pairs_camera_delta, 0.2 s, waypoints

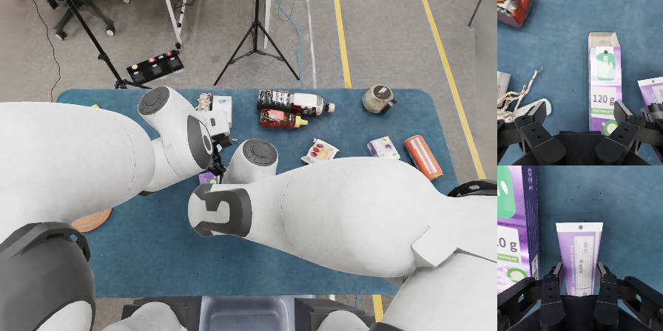R -64 116 791, -26 44 86, 38 87 -32, 40. L -82 -28 797, 29 29 91, 23 91 -36, 85. Camera 831, 1 -37 -93

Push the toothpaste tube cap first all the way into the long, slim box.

R: position x=+34 y=-13 z=-38 rotation rx=-0.3 ry=+2.6 rz=+1.1 grip=-40 | L: position x=+0 y=-1 z=+0 rotation rx=+0.1 ry=+0.0 rz=+0.1
